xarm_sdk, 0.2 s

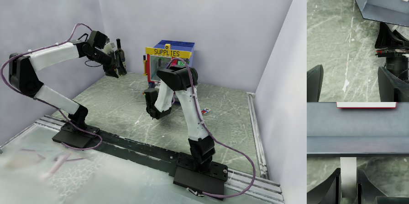R 352 -21 45, 98 1 -17, 1 -100 1, 12. L 266 193 239, 72 -29 -63, 10 -85 52, 56. Camera -447 -266 627, 77 29 -58, 35 -94 0
right.set_servo_cartesian([351.5, -21.3, 45.1, 178.2, -80.0, 2.3])
right.set_gripper_position(120)
left.set_servo_cartesian([266.3, 192.7, 238.7, 140.5, -35.6, 32.6])
left.set_gripper_position(547)

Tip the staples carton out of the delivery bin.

right.set_servo_cartesian([343.2, -25.0, 25.6, 170.2, -78.6, 10.5])
right.set_gripper_position(70)
left.set_servo_cartesian([266.3, 192.8, 238.6, 140.5, -35.6, 32.6])
left.set_gripper_position(553)
